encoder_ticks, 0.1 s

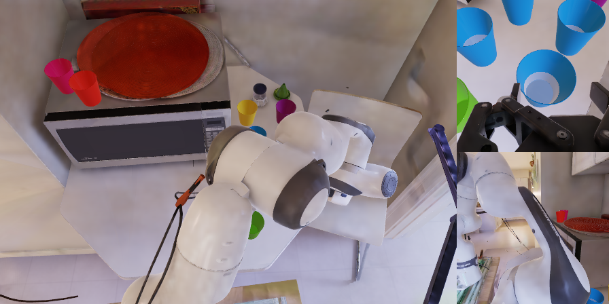R joints -36 35 -19 -113 75 123 42, 468 -411 84, 62 32 -72, 48 -88 3, 87. Camera -96 -73 1093, 54 -7 -84, -13 -99 0
1638,2449,1827,767,2906,3450,2530,87

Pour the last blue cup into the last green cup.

1677,2411,1838,772,2926,3497,2640,88
